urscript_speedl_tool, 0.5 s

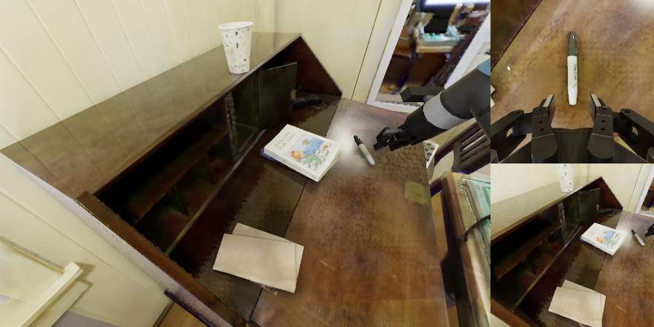R 387 390 454, -14 89 43, 99 12 7, 42. Camera 444, -5 69 73, 100 7 0

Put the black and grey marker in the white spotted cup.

speedl(in_tool([-0.009, 0.003, 0.095, -0.02, 0.01, -0.01]), a=5)
rq_move(128)
